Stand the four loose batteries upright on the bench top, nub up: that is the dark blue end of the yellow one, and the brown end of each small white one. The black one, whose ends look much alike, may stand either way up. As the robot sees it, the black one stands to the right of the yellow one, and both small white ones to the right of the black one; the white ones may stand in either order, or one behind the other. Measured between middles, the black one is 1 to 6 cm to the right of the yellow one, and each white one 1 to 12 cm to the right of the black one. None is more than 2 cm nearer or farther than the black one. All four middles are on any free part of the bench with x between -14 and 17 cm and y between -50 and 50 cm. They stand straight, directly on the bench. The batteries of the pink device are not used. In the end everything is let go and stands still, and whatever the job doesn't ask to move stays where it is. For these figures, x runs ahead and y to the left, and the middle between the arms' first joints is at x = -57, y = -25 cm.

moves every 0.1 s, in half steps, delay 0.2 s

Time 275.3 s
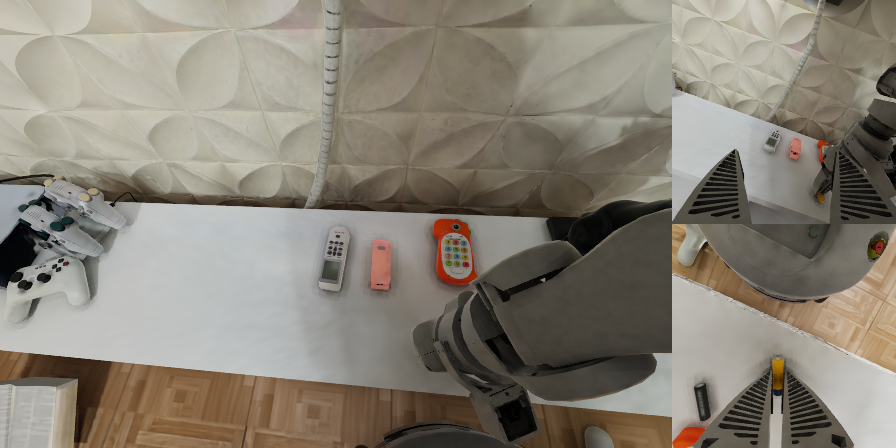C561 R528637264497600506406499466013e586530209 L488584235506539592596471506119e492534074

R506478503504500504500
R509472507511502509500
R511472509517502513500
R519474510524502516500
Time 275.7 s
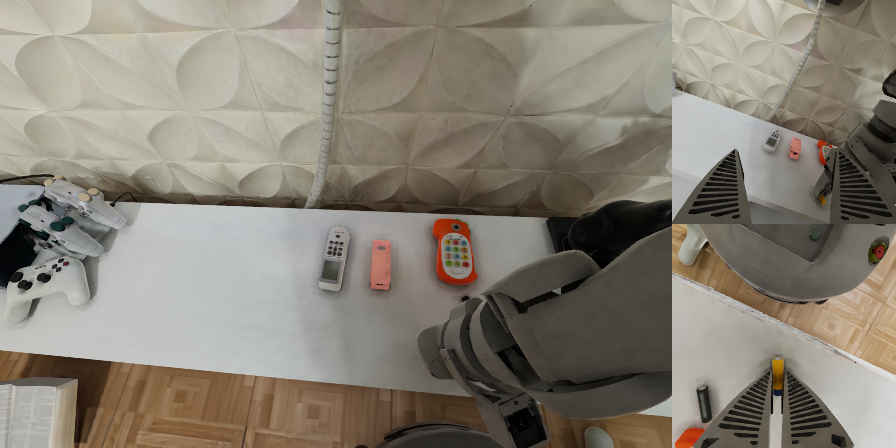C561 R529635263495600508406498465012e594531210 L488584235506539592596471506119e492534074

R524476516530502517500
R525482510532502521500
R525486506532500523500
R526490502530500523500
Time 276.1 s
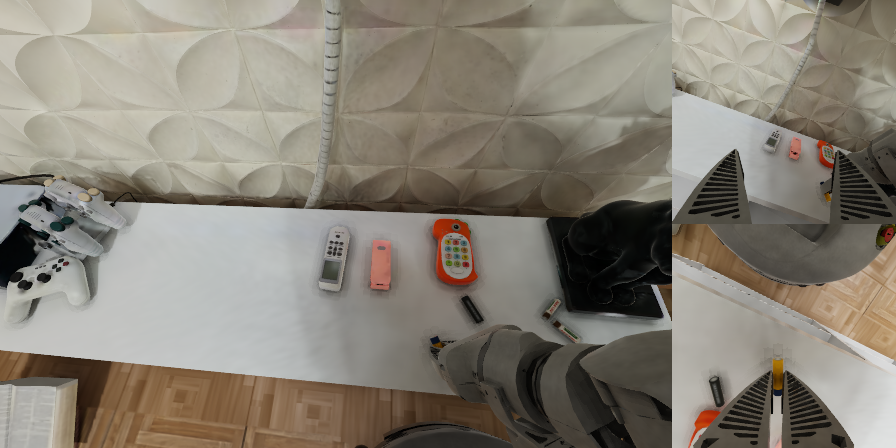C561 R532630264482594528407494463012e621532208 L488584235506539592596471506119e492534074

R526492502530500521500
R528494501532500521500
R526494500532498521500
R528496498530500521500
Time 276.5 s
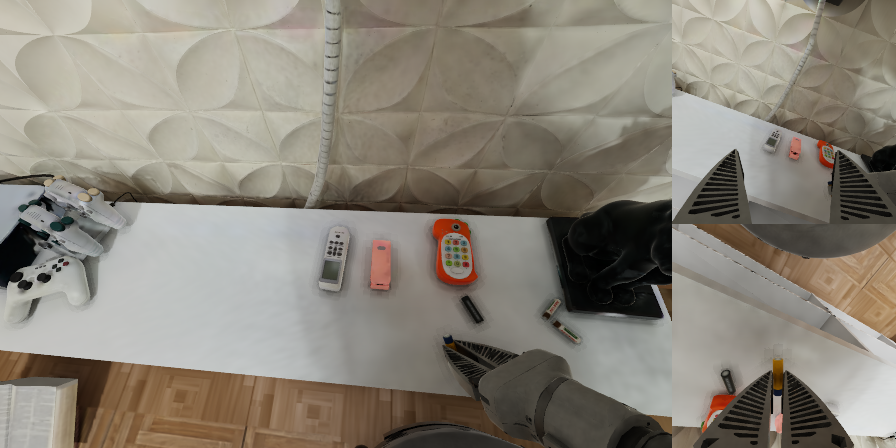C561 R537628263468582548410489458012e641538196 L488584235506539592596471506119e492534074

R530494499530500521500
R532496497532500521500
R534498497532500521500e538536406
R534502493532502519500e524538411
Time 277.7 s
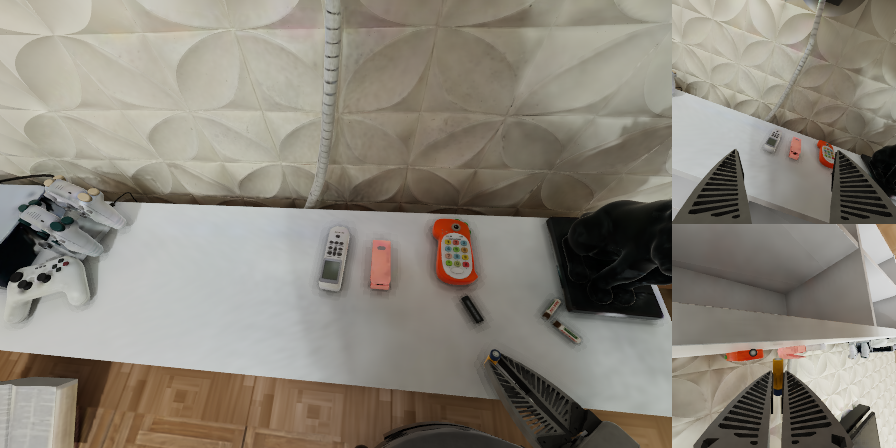C561 R551628258446520582416491446012e652559158 L488584235506539592596471506119e492534074

R505504493521504506500
R501504494518504504500
R504498500527504506500
R502502498516504505500e427542468
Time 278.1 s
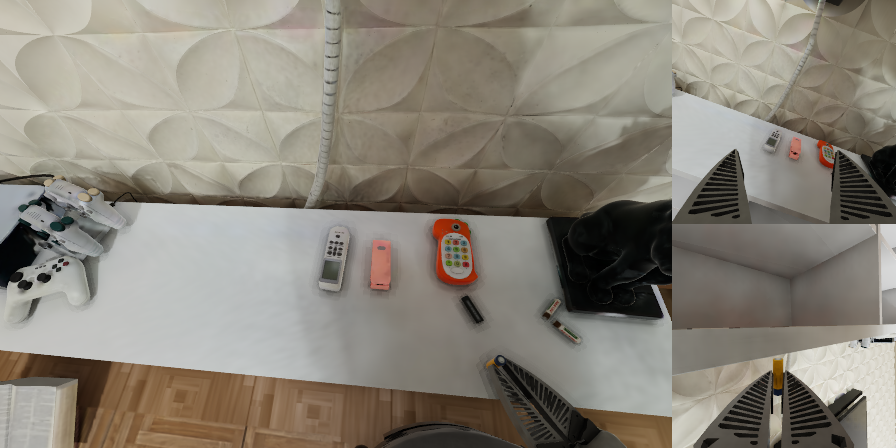C561 R552628257447504585415497447012e642567154 L488584235506539592596471506119e492534074

R493506491508502503500e445528471
R499514492506502501500
R498508496
hold
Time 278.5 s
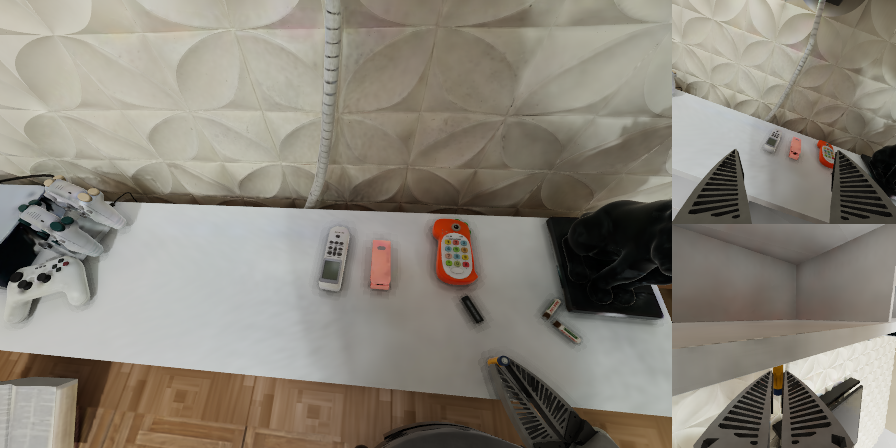C561 R553628257448493585415501448012e630574149 L488584235506539592596471506119e492534074

R505498506
R507498505
R507496505
R504498502
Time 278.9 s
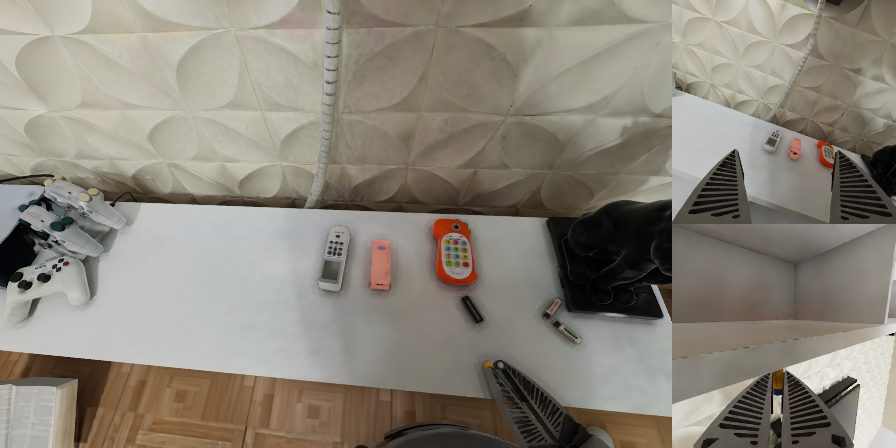C561 R552629256448492585414501448012e626576148 L488584235506539592596471506119e492534074

Re491504495
hold
R497506494
hold
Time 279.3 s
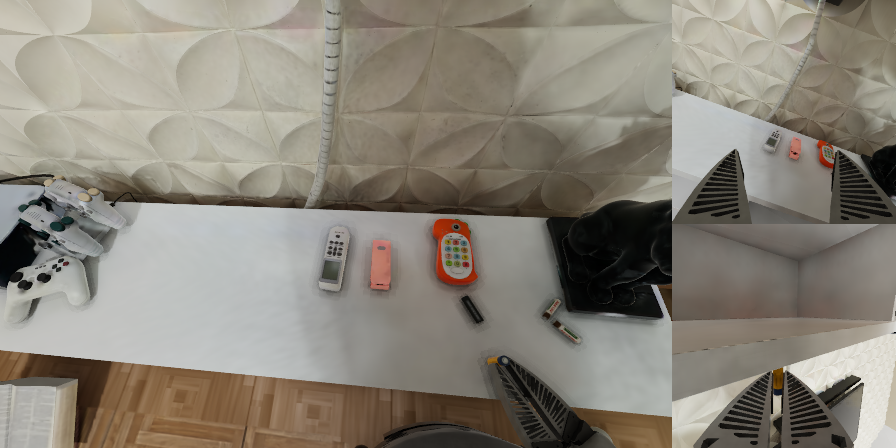C561 R553628257449491586414500449012e625576148 L488584235506539592596471506119e492534074

hold
hold
hold
hold
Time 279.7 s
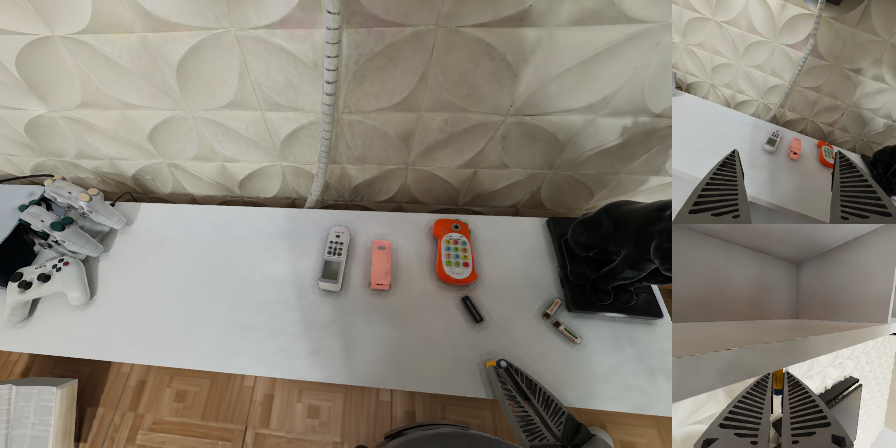C561 R553629256449492586414501449012e625576148 L488584235506539592596471506119e492534074

hold
hold
R500506500
R500512500500500498500
R502508504
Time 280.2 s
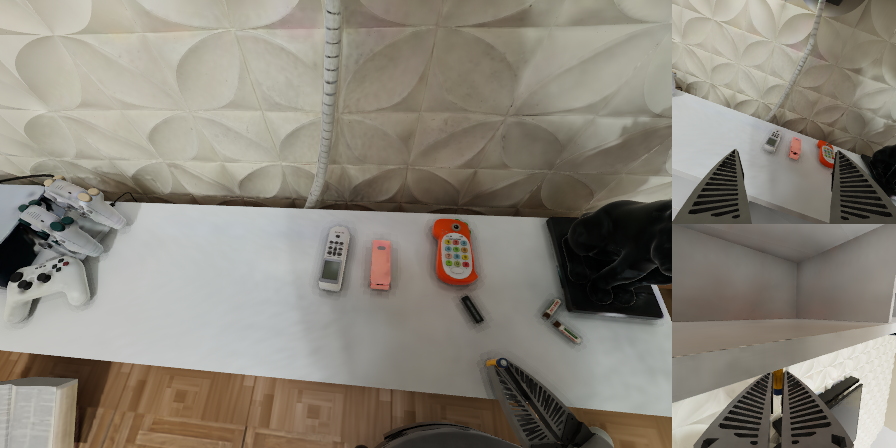C561 R552630256448492585415501448012e625576147 L488584235506539592596471506119e492534074

R502504504498502500500
R502502504e505500490
R504504504
R500506496
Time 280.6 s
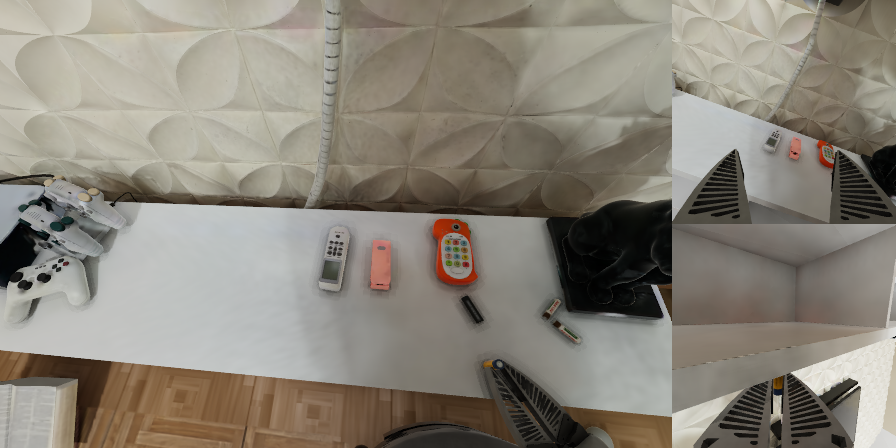C561 R552631257449493586414501449012e624577147 L488584235506539592596471506119e492534074

R500502498
hold
hold
R500500500498500500517
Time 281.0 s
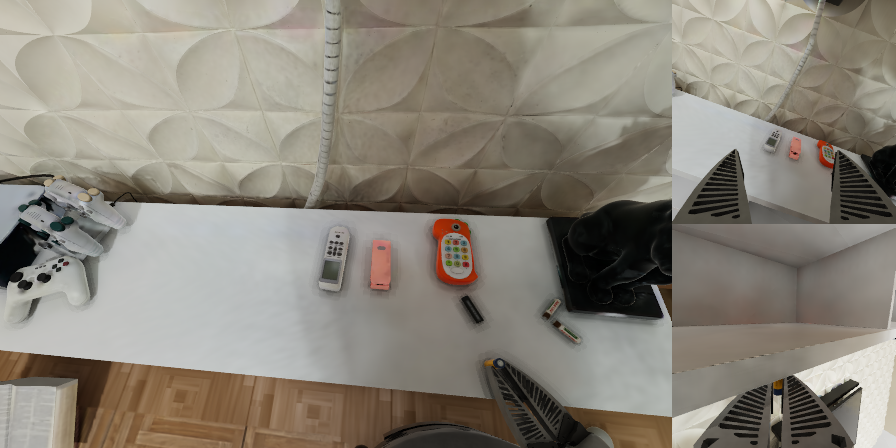C561 R553631256449493586414501449012e623577146 L488584235506539592596471506119e492534074

R500500500498500500517
R504502502500500500511e499500494
Re495502494
hold
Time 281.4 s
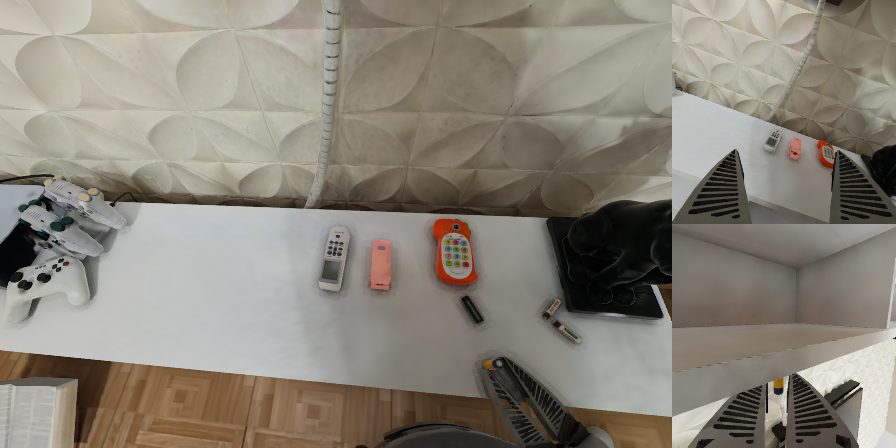C561 R553632257449494586414501449027e624577146 L488584235506539592596471506119e492534074

hold
hold
R507492491
R513484483498500500500
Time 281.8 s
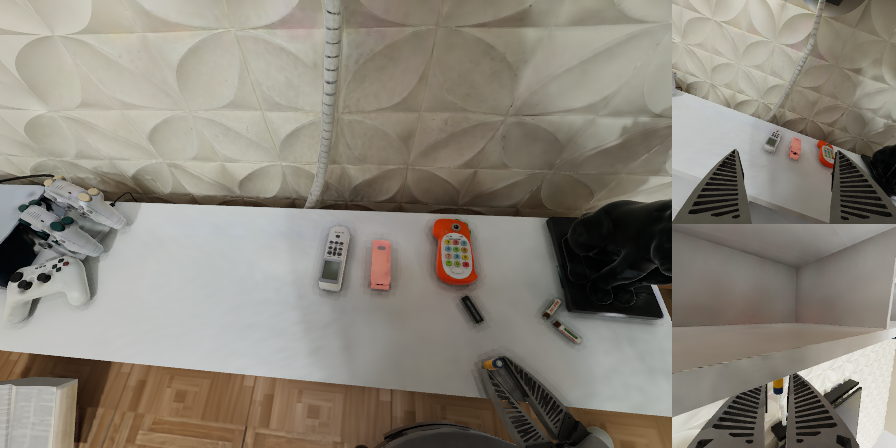C561 R552631256448494585414501448028e624576146 L488584235506539592596471506119e492534074

R516476476490500499500
R518466474484500497500
R517456488480500498500e609440482
R514454499478500496500e595436487
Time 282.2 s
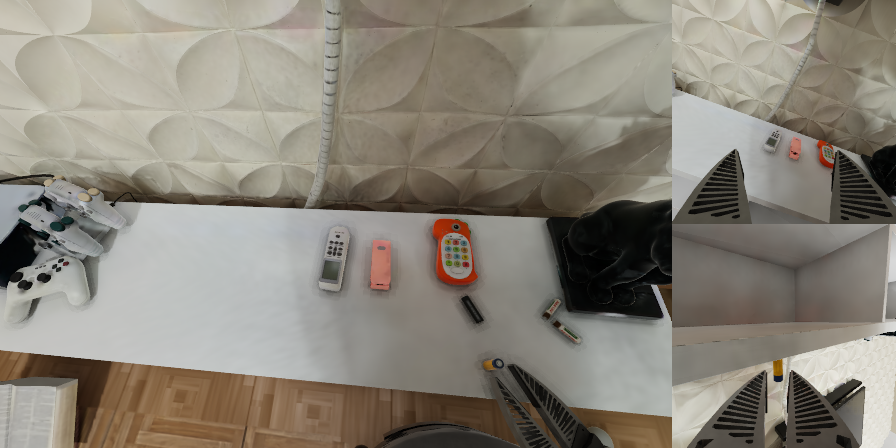C561 R554628253450498586414497450028e635572144 L488584235506539592596471506119e492534074

R510464517471502493500
R505466538467504489500
R495476559471504485500
R488490569474504480500
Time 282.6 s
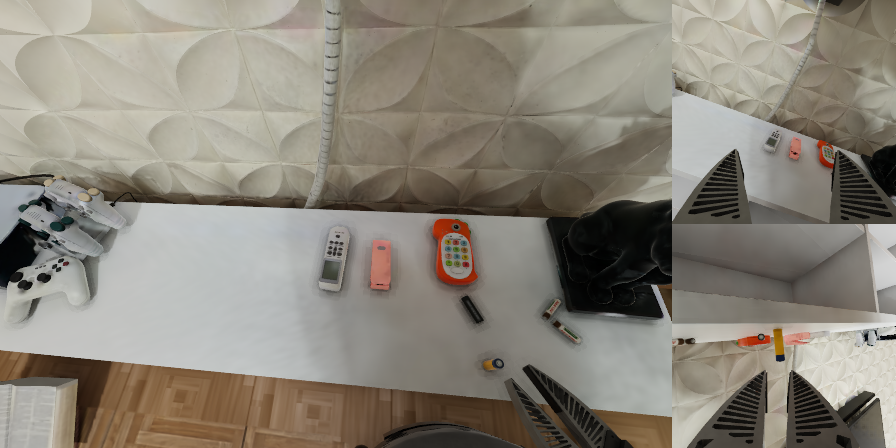C561 R556621254451517586413490452028e653561144 L488584235506539592596471506119e492534074

R491492553487502485500
R486494547487500485500
R489512551480504482500
R486496543489500487500e482506544
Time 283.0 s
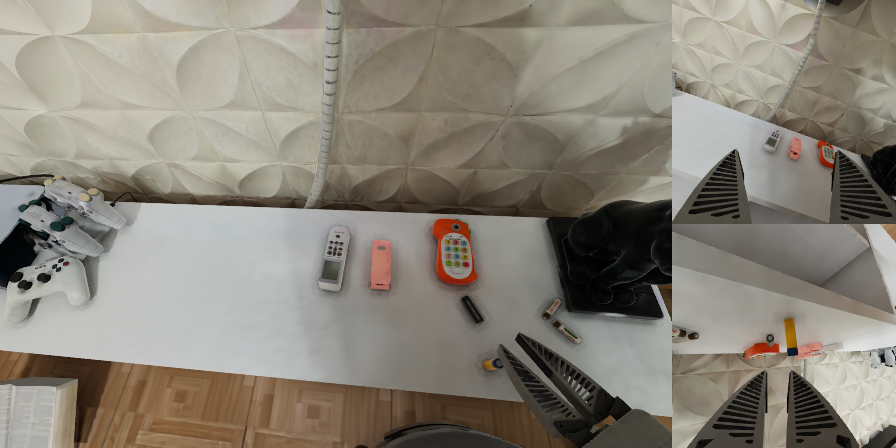C561 R555621264457537582410492457028e658555153 L488584235506539592596471506119e492534074

R485498533485500487500
R486514525476502484500
R484498528485500487500
R486494527487500489500
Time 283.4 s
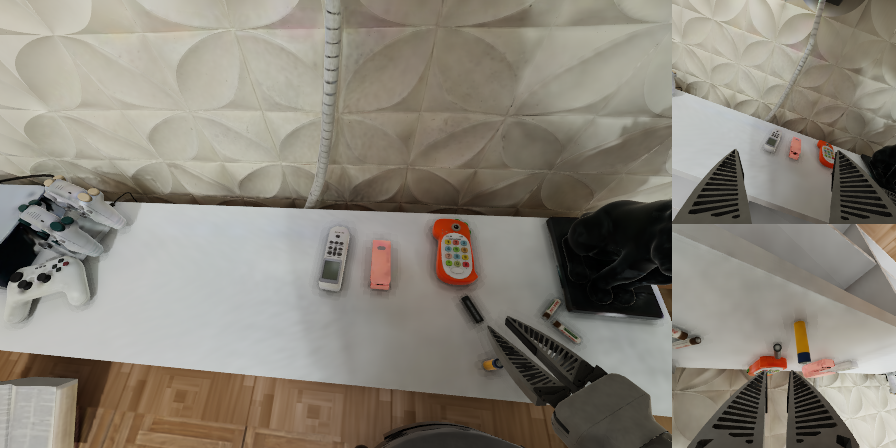C561 R554624271464553577408496460028e654555162 L488584235506539592596471506119e492534074

R494504523483500489500
R490498523485500489500
R494496519491500493500
R491494517491498495500
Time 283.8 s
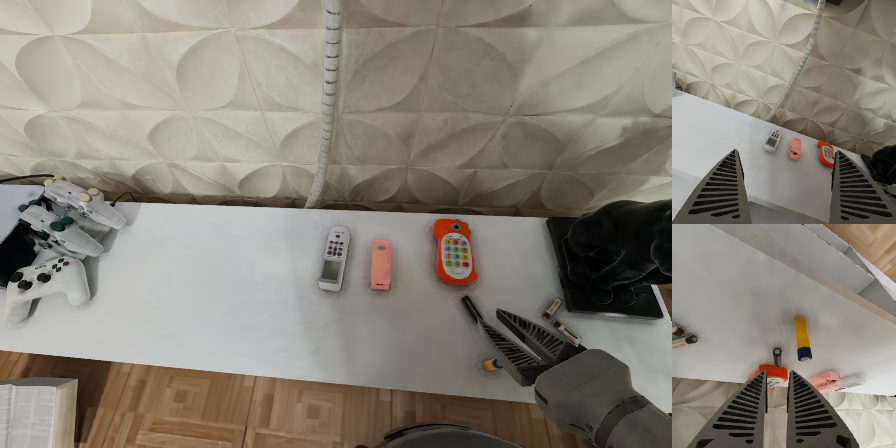C561 R552626274470566569408498461028e650554173 L488584235506539592596471506119e492534074

R495500512487500493500
R495496516489500491500
R493496517489500493500
R493496515490500495500
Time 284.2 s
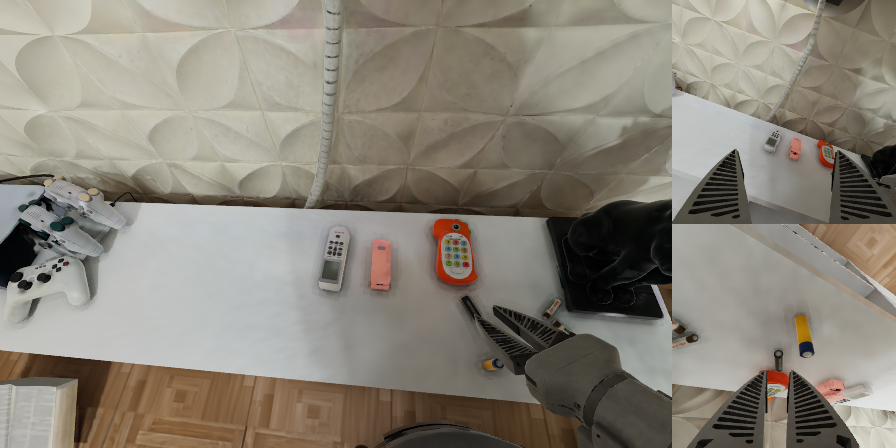C561 R552628276474573563408500462028e645553180 L488584235506539592596471506119e492534074

R493496513491498495500
R495494510
R497492510
R499494506
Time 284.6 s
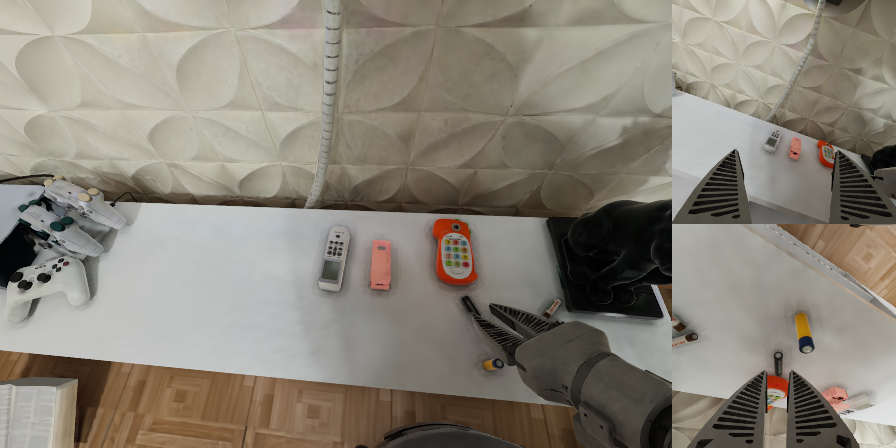C561 R551628277477579557408501461028e641551186 L488584235506539592596471506119e492534074

R498496504
R498496504
R498494504
R498496504
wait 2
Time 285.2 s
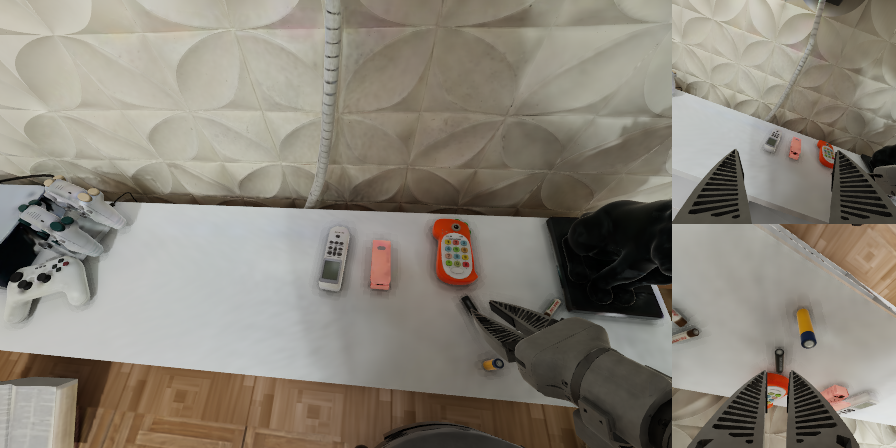C561 R551628278477579557408501461028e640551187 L488584235506539592596471506119e492534074

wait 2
R498506502496500498500
R497512506494500497500
R495514510494500497500
R495516510494500497500
R495518507
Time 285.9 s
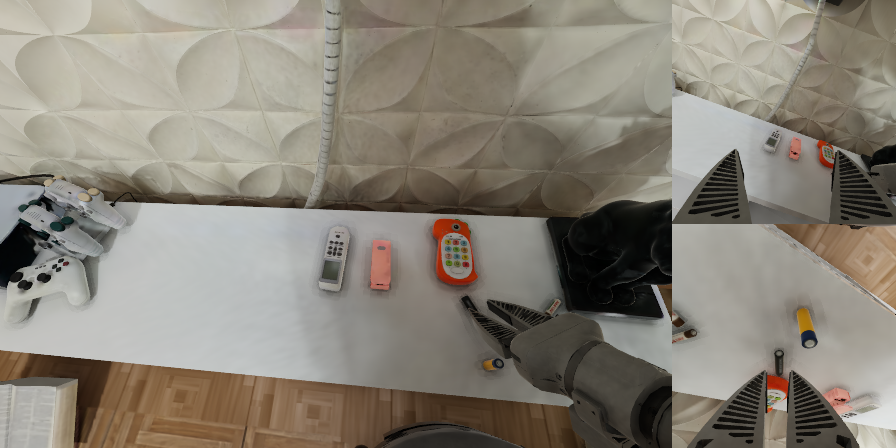C561 R551629279478581555408501461028e639551188 L488584235506539592596471506119e492534074

R494518505
R498520504
R500518504
R498514502
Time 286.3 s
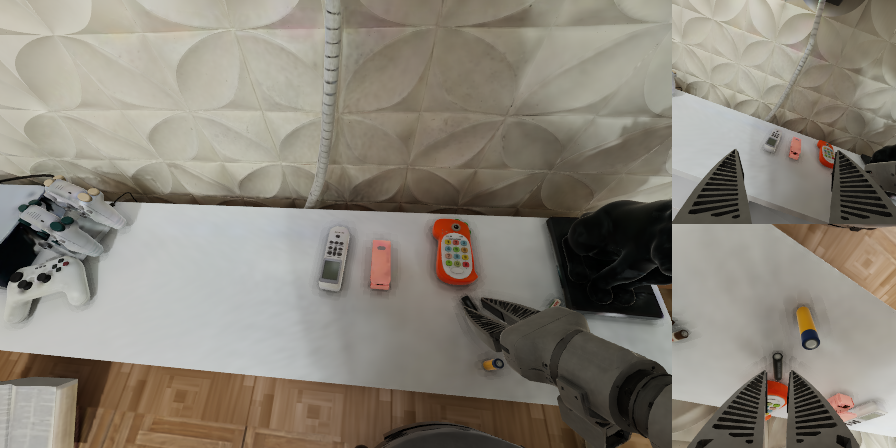C561 R550632280479582552408501461028e635551191 L488584235506539592596471506119e492534074

R498514502
R500512502
R500510500
R500506498500500500491
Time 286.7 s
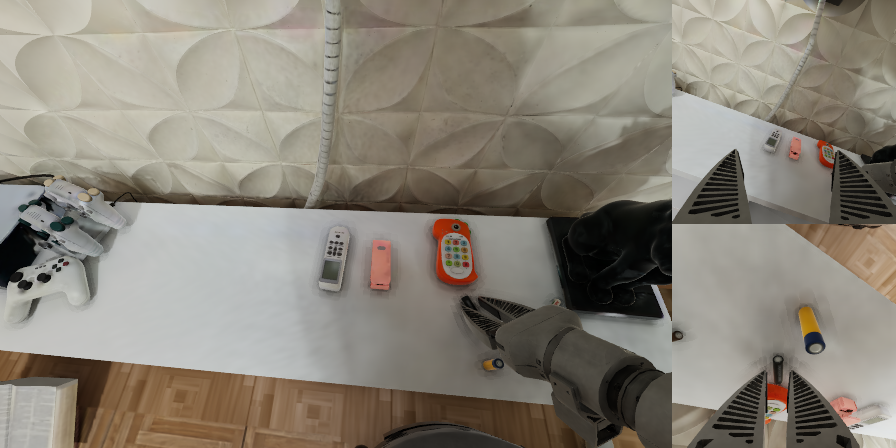C561 R550634281479582553408501461028e634551191 L488584235506539592596471506119e492534074

R502504498500500500491
R502504500
R502504500
R502504500
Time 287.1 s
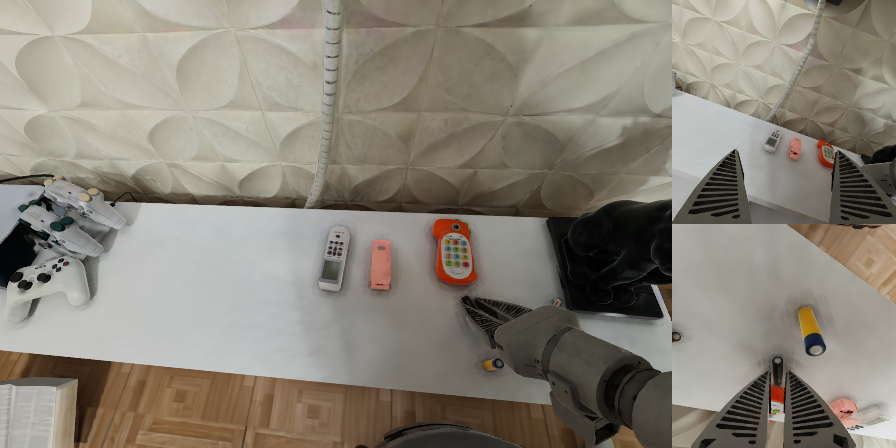C561 R549635281478582552408501461019e634552191 L488584235506539592596471506119e492534074

hold
R500502500500502500490
R500502500500502500490
hold
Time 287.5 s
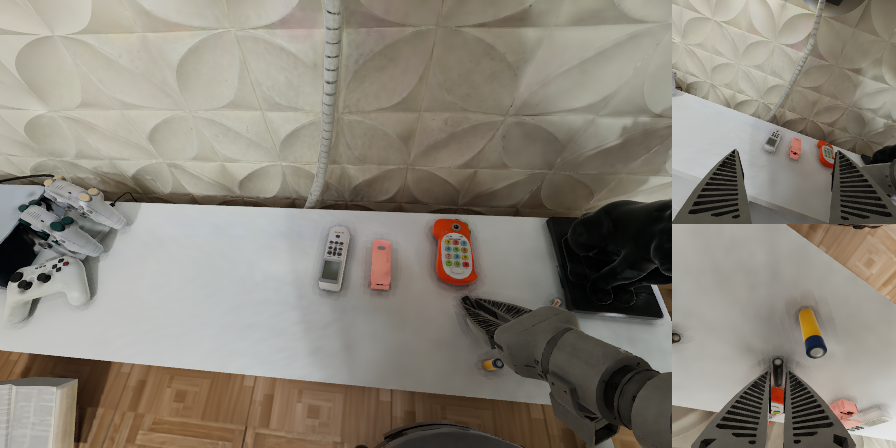C561 R549635281479582553408501461016e634552190 L488584235506539592596471506119e492534074

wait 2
R503490494498502502506
R507480489495504507500
R513478485489512513500
R518480482488518519500
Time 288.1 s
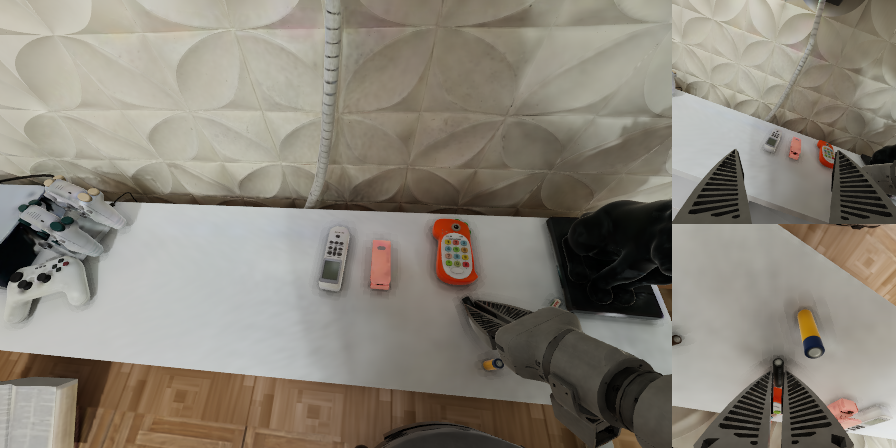C561 R550634280478583552407499462012e635552190 L488584235506539592596471506119e492534074

R520484480484522524500
R522490476480522524500
R520494478480524524500
R518496480482524524500
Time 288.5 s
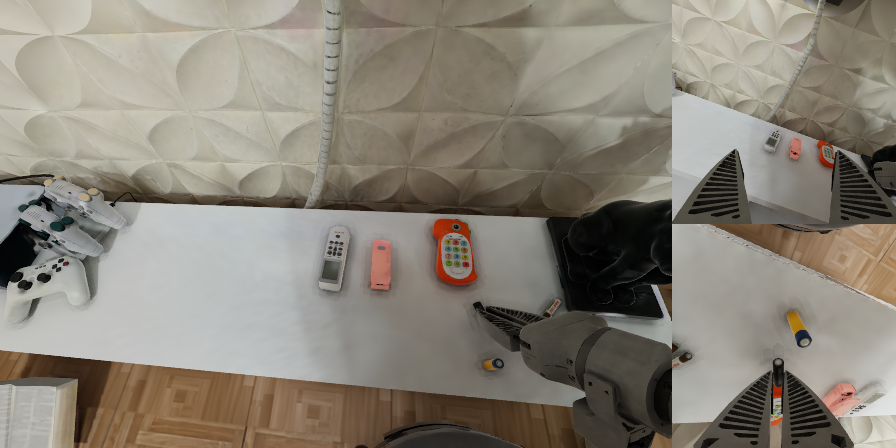C561 R553630277473584546405483475012e641551187 L488584235506539592596471506119e492534074

R518496480480524524500
R518498478480524524500
R518498482480526522500
R518500478478526522500
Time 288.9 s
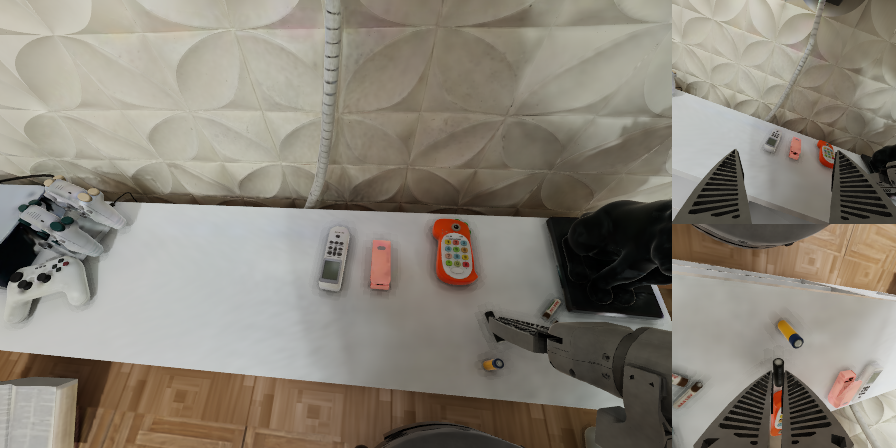C561 R556629273465585540407464495012e646551182 L488584235506539592596471506119e492534074

R518500480478524520500
R517502482478524520500e510510473
R515502485480526520500e509512471
R514510473478526520500
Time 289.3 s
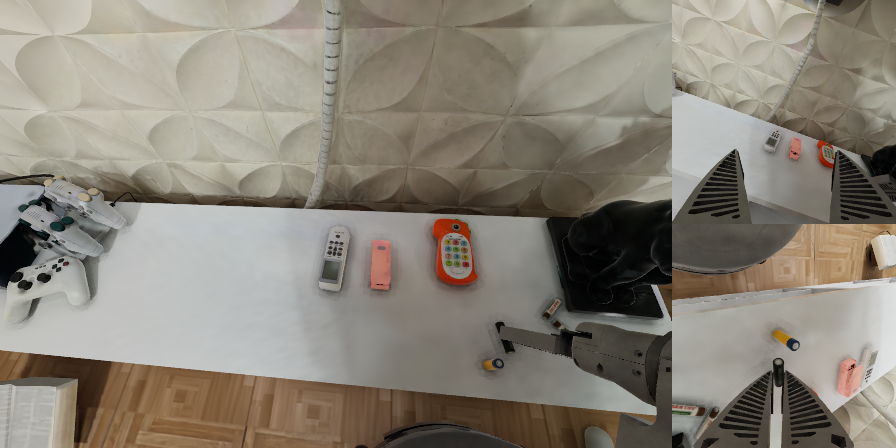C561 R559628269458585533415451517012e649552177 L488584235506539592596471506119e492534074

R514506477478526520500
R510502481478526520500
R509502483478526520500
R509504483478526520500
